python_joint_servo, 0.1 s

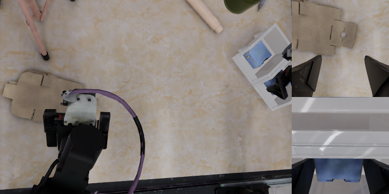R joints -24 121 92 -51 -20 -63, 399 -457 21, 27 25 -93, 65 -76 -2, 83. L joints -23 64 46 -33 -12 -15, 270 226 119, 63 -3 -78, -5 -100 0, 80. Camera 302 199 703, 5 -24 -97, -1 -97 24
right.servo_j([-0.426, 2.120, 1.602, -0.897, -0.346, -1.108])
right.gripper.move(0.083)
left.servo_j([-0.397, 1.121, 0.798, -0.585, -0.214, -0.264])
left.gripper.move(0.080)

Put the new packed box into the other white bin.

right.servo_j([-0.425, 2.125, 1.622, -0.917, -0.344, -1.112])
right.gripper.move(0.084)
